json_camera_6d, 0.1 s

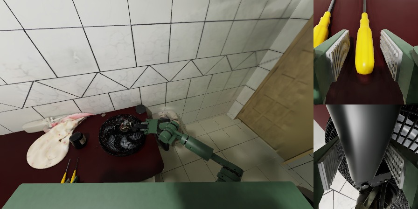R -114 177 854, -62 17 77, -9 95 -29, 47. L -548 490 690, -25 -11 96, 95 -22 23, 38. Base. Camera 846, 0 -73 -68
{"right": {"position": [-0.114, 0.177, 0.854], "rotation": [0.781, 0.247, 0.574, -0.091, 0.954, -0.286], "gripper": 0.047}, "left": {"position": [-0.548, 0.490, 0.690], "rotation": [-0.183, -0.970, -0.159, 0.950, -0.216, 0.226], "gripper": 0.038}, "base": [0.000, 0.000, 0.000]}

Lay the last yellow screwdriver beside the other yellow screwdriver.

{"right": {"position": [-0.114, 0.177, 0.854], "rotation": [0.781, 0.247, 0.573, -0.091, 0.954, -0.287], "gripper": 0.002}, "left": {"position": [-0.548, 0.491, 0.690], "rotation": [-0.183, -0.971, -0.157, 0.950, -0.215, 0.225], "gripper": 0.045}, "base": [0.000, 0.000, 0.000]}
